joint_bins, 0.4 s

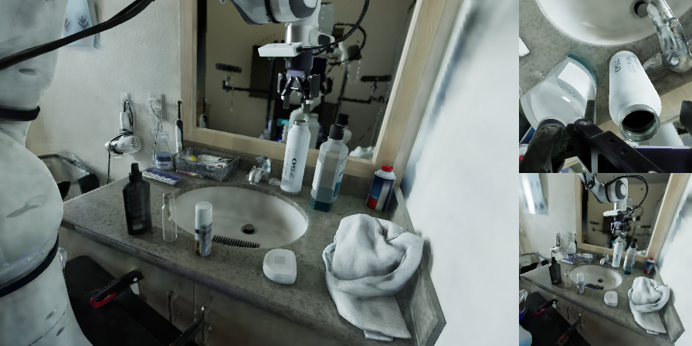R joints -4 18 1 -82 -4 105 17, 677 -47 288, 7 -5 -100, 34 94 -2, 80. Camera -43 -355 389, 81 46 -38, 53 -85 10

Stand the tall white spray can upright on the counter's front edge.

127 138 129 145 128 121 127 233
